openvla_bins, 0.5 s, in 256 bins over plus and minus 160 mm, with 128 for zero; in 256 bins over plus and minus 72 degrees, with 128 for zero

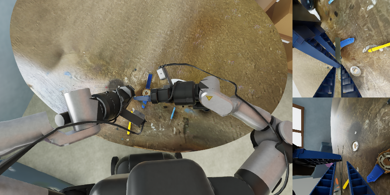R -34 3 697, -92 6 38, 37 -10 92, 23. L -57 -6 693, 41 -16 90, -52 77 38, 10. Camera 759, 0 -21 -98

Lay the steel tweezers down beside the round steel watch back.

128 128 128 128 128 127 10 128 128 128 128 128 128 6
